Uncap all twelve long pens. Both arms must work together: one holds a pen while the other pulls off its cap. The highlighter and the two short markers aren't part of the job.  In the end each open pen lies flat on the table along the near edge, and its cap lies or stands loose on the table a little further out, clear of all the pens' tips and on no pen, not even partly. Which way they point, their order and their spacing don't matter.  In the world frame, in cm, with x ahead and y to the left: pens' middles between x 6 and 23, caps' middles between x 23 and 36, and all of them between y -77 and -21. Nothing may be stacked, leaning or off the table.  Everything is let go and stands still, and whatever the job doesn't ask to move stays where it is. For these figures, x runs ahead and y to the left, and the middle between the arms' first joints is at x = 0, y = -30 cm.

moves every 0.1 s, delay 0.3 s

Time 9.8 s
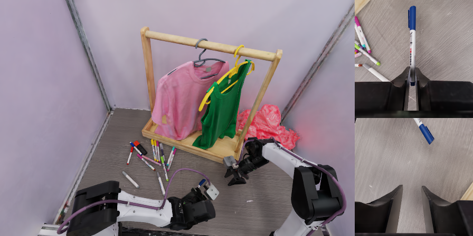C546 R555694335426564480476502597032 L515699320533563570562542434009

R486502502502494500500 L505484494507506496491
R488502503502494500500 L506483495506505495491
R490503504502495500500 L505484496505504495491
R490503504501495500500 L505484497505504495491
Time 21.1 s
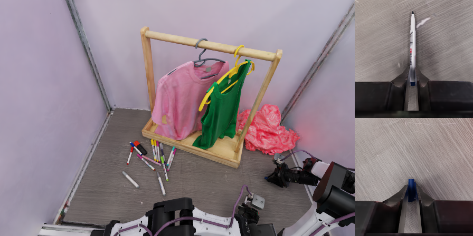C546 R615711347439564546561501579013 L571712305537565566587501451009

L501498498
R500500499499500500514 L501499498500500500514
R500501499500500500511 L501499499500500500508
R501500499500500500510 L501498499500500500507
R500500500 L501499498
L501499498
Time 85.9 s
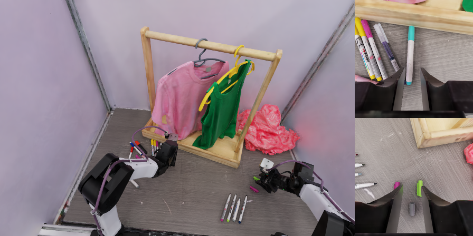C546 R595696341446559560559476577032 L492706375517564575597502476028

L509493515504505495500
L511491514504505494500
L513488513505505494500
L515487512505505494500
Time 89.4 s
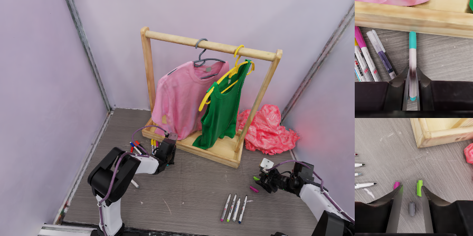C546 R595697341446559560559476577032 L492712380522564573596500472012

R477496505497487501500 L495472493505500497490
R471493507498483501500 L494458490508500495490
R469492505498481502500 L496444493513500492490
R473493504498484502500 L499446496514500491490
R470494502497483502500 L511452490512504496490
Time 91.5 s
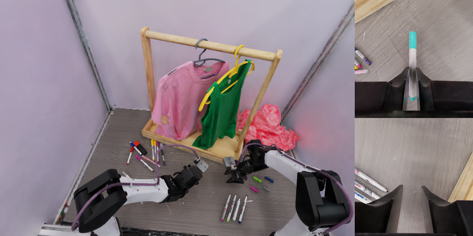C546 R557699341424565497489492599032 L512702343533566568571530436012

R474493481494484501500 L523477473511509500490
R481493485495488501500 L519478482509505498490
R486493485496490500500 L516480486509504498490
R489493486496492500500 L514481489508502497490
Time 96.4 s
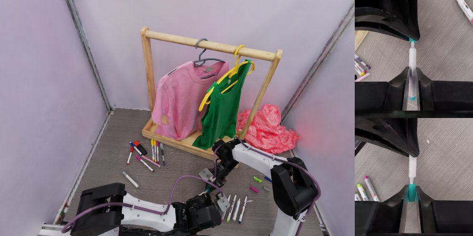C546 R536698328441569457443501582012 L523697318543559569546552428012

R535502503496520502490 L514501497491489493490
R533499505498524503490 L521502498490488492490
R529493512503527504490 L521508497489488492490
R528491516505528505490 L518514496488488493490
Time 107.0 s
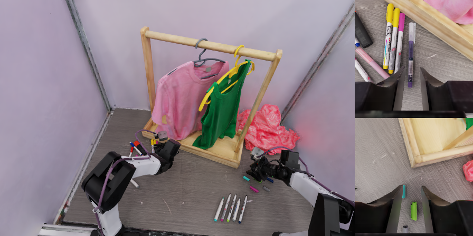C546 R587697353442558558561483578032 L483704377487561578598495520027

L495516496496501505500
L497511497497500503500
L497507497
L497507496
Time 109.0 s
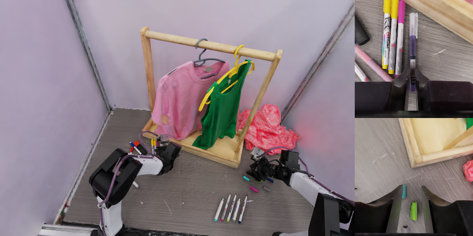C546 R587697353442558558561483578032 L481711375484565574598504518009

R489498499499493500500 L515453491512507494492
R478497497497487500500 L523465480507513500492
R477496497497486500500 L521477478504513502492
R470494496498482501500 L524480475503516505492
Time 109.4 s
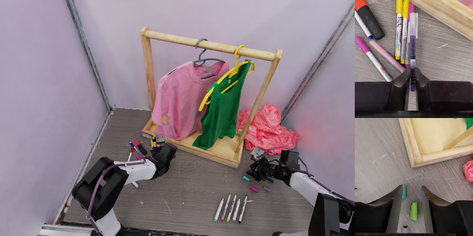C546 R587697353442558558561483578032 L478702371487562578599500517009

R467494493498480502500 L526479477504517505492
R471495493498482502500 L524480483505514503492
R468494491498480503500 L528480479506516504492
R465494489498479503500 L528480479506517504492
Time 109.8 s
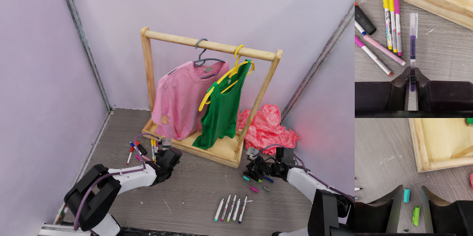C546 R582698352437561548551485585032 L485700363495563578600506502009

R470494491498482503500 L523480484506513502492
R467494488498480503500 L526479481507515503492
R466494485497479503500 L526479480508516503492
R472494488498483504500 L522479485508513502492
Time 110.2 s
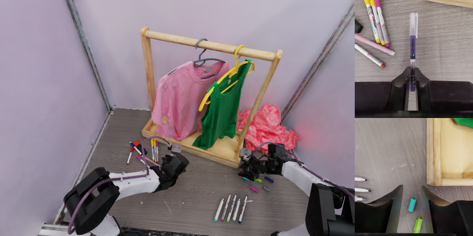C546 R574698351430563535535488593032 L492700354504564577598514483009

R468494485497481504500 L525479480508515502492
R468494483496480504500 L524479479509515503492
R472493486497483503500 L520479485509512501492
R469493483497481503500 L523479480509514501492
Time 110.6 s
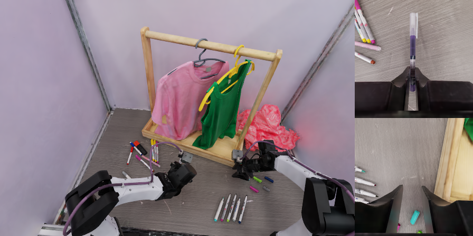C546 R567698348426564521519490598032 L499700346512565575591522466009

R469494479496480503500 L523480479510515502492
R474493483496483503500 L518480485509511500492
R472494480496481503500 L521480479510514501492
R472494477495480503500 L521481477510515501492
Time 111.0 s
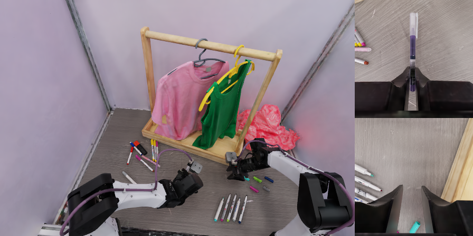C546 R559698345424565507502492600032 L505700338520565573582530451009

R476494481496484503500 L517481483510512500492
R475494479495483502500 L519482479510513499492
R479494478495485502500 L517482482510511499492
R479494479495485501500 L518482482510511498492
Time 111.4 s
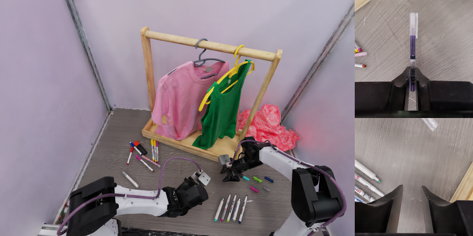C546 R552698342425566491484495599032 L510700330527565571570537439009

R484494483496488502500 L516481488508508496492
R487495484496490501500 L514482492508506495492
R490495486497491501500 L512483494507504495492
R489495486497492501500 L513483493507505494492
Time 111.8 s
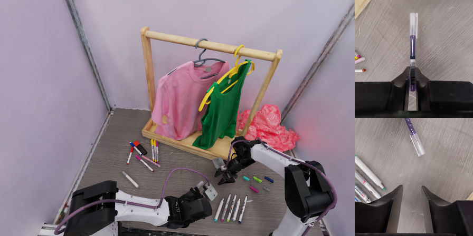C546 R546698338427565479469497595032 L514700322534564569557544431009

R490495486497492500500 L514484492507505494492
R492495488496493500500 L512484494507504493492
R493495489497494500500 L512484496506503492492
R493496489497494500500 L513484496506502492492
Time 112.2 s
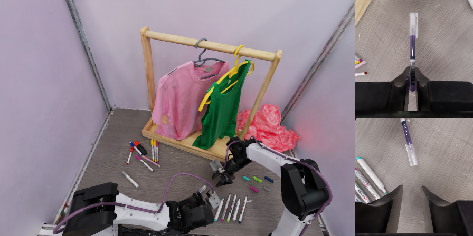C546 R543698335429565472462498592032 L515700318537563568550548428009

R494497488497494499500 L514483496506502492492
R495497489497495499500 L514483497505501491492
R497497492497496499500 L513483500505500491492
R499497493497497500500 L512483503504499490492
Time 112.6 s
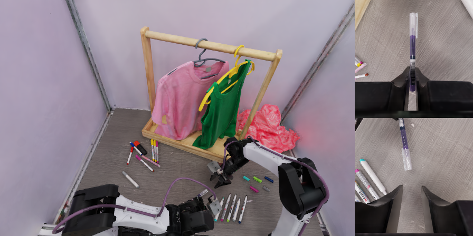C546 R541698334431565468457499590032 L516700315539563567544551426009

R499496494497498500500 L512484504504498490492
R499496494497498500500 L512484503504498490492
R499496495 L511484503504498490492
R499496495 L510485503503498491492
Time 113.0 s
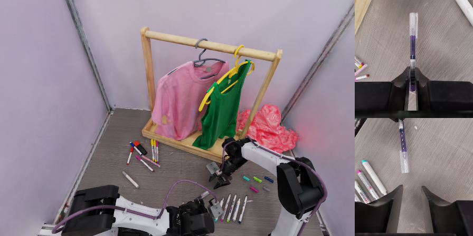C546 R540698333432565466455499589032 L516700314540563567542552426009

R499498496 L508488502502499492492
R499499496 L506490501501499494492
L504493500500499496492
L502495500
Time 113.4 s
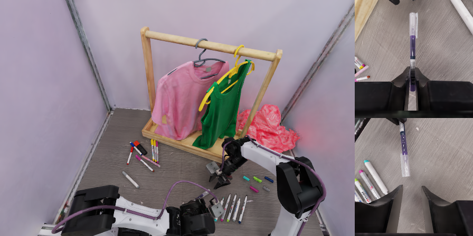C546 R540697332433565464453501589032 L518698315542559569545552428009

L501497500
L500499500
L500499499
hold
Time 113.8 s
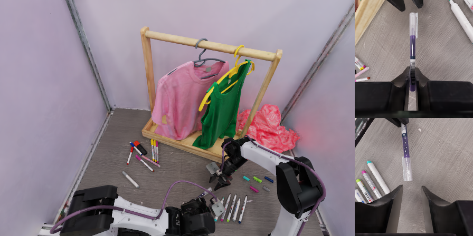C546 R540697331433564463453502588032 L519696315544557570548551429009

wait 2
R492500495501497500500
R484500490500494500500
R479501484500491500500
R479501483501491500500
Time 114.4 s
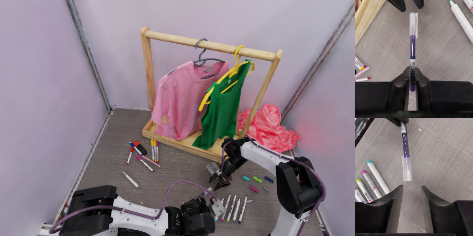C546 R540697331433564463453502588032 L519696315544557570548551429009

R485500488501494500500 L502499500
R490500492501496500500 L503499500
R495500497500499500468 L503499500
R498500500500500500468 L503499500
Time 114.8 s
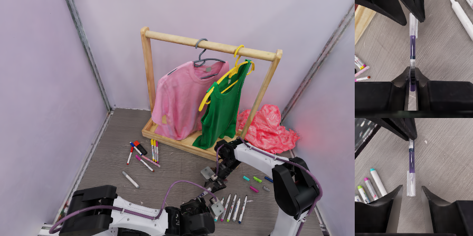C546 R534697326437564456444502583032 L519696315543557570547551429009

R500500501500501500480 L503498500
R500500501500501500487 L503498500
R500500501500501500487 L503498500
R500500501500501500487 L503499500
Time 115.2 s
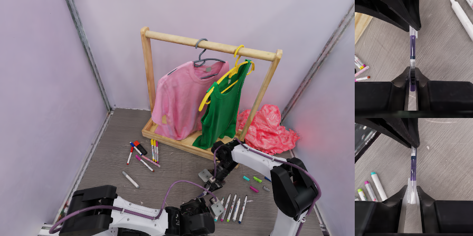C546 R532697324438564455442502581014 L519697315543557570548551428009

R505503505502501498490 L498502499500501501492
R511505509503501496490 L493505498500501503492
R518508515505501493490 L487510497500501506492
R525511519507501490490 L480514495500501509492
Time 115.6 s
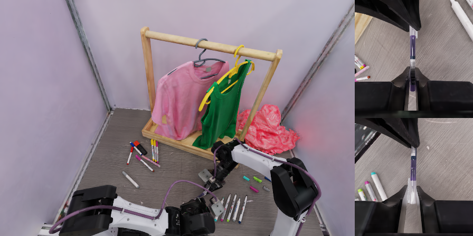C546 R532697324438564454442502581014 L519696315543557570547551428009

R532510523509501487490 L474515494500501512492
R537509527511501485490 L468515493499502514492
R537510528512501485490 L466516493500502515492
R540510530513501484490 L463517493500502517492
R532506521509500487490 L465517495500501516492
R523502515507499490490 L467517497500500514492
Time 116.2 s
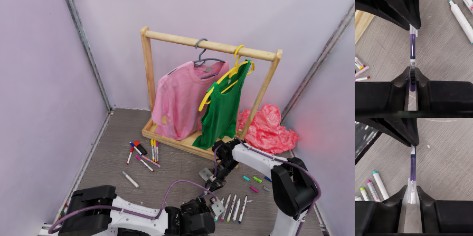C546 R534697326440567456443503582014 L518696314543558569547551428009

R519500511506499491490 L469515497500500513492
R516500506504499493490 L474513498500500510492
R515500504500498497490 L478511496500500506492
R514498504498498501490 L481510495500499502492
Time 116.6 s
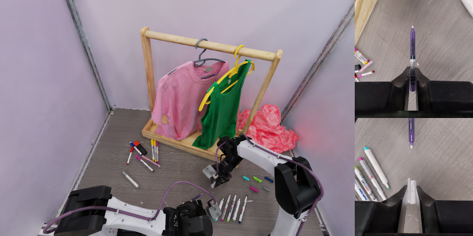C546 R542698333446576463445501583014 L513697313539561569541555427009

R514497504496498504490 L483508493500499500492
R512498501494498507490 L485507492500499498492
R507498497495498506490 L485508495
R503497496496498504490 L485510499
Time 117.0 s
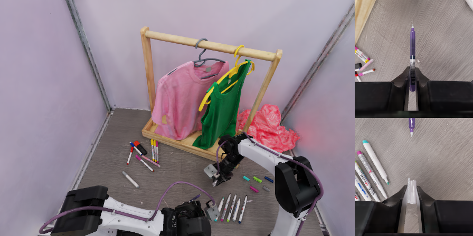C546 R545698335448577464444501583014 L512696312539562568541555427009

R501496495498498503490 L485512501502498503492
R501496496 L485512502502498504492
R502497497 L485512502502498504492
R502498497 L485512503502498504492
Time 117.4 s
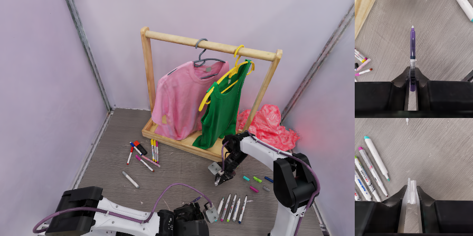C546 R547699336445574461443501582014 L512695310542561567543552426009

R502498498 L487510502502499504492
R502499499 L493505502
L498501501
hold
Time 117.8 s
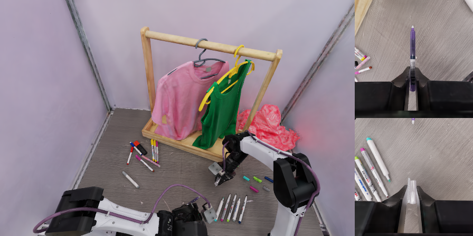C546 R546698335444573460442501582014 L509697310540562568542553426009

hold
hold
hold
hold
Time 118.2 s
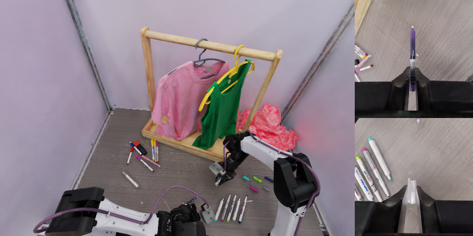C546 R547698335444572459442502582014 L508698310539561569542554427009

R508501499499509500490 L510497500497497496492
R515503498497516501490 L521493500494494492492
R522503499498524502490 L529493500491491489492
R523499501501527503490 L536493500489490488492
R520494506505528504490 L535496500488490487492
R517494509506528504490 L532500500487490488492
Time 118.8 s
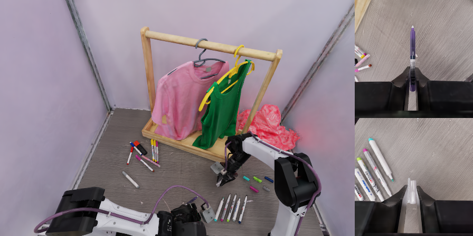C546 R550700334441571461449505586014 L510698310540561569545552428009

R517497510506528504490 L531502499487490488492
R518500510505528504490 L533501499487490487492
R519501511505528504490 L534500498487489486492
R519500512506529504490 L534501499487489486492
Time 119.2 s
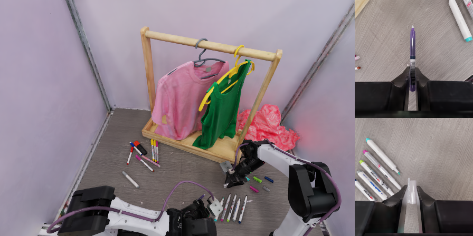C546 R558700333431569478474505596014 L518697310540562568558541429009

R519501512507529504490 L534501499488489485492
R519501512507529503490 L534502499488489485492
R519501514508528503490 L534503499489489485492
R520501515508528503490 L537502499489489484492
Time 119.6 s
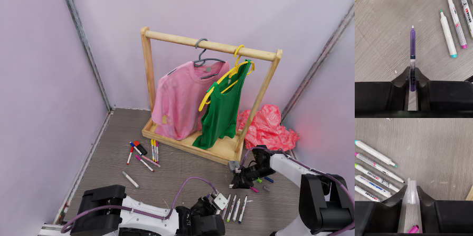C546 R565702333427568499502504600014 L526698310539563567569528433009

R520503515508529503490 L537503500490489483492
R521504515509529502490 L536504501490489482492
R519507515509529501490 L533508501491489482492
R519509517510529500490 L530510501492489482492
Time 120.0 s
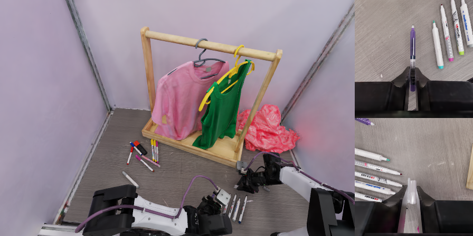C546 R571704333428566520529502596014 L532700310539563567578515440009

R515512515506522499490 L524512501493492488492
R512512514503515498490 L518511502495494493492
R509509513502509498490 L512510502497497497492
R507510509501506498490 L511506503497498498492
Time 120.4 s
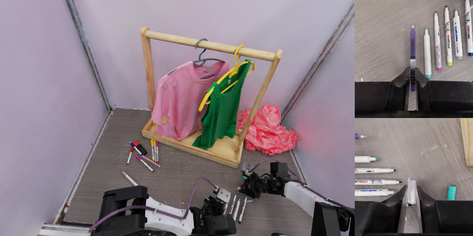C546 R575708332433564539552502586014 L538704309540562567585501447009

R507509507500505497490 L510504503
R507506507501504497490 L508504503498499499492
R507505508502504497490 L506505503498499500492
R507503510502503496490 L504507503498500501492
